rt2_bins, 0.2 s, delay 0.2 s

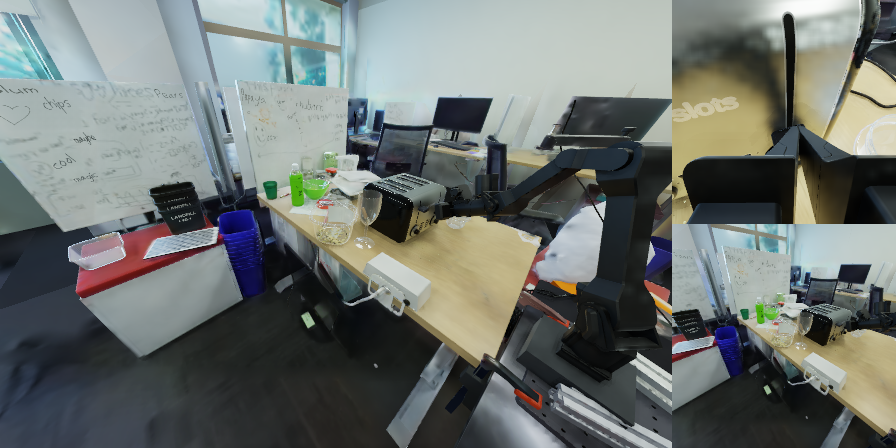R 454 -259 106, 83 -26 -49, -30 -95 0, 0. Camera 140 520 476, 67 -52 -53, -60 -80 2

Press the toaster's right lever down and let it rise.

0 118 136 147 125 127 131 162
